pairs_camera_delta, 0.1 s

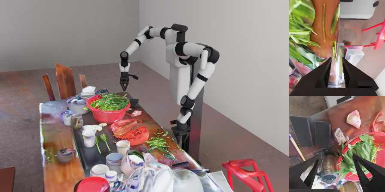R -154 -59 2161, 0 97 24, 2 24 -97, 89. L 216 271 1627, 2 94 34, 94 -13 32, 30. Camera 860, 0 -94 -34

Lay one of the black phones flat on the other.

R: position x=+25 y=+16 z=+58 rotation rx=-1.8 ry=+4.8 rz=+2.3 grip=+1 | L: position x=+0 y=+0 z=+0 grip=-1
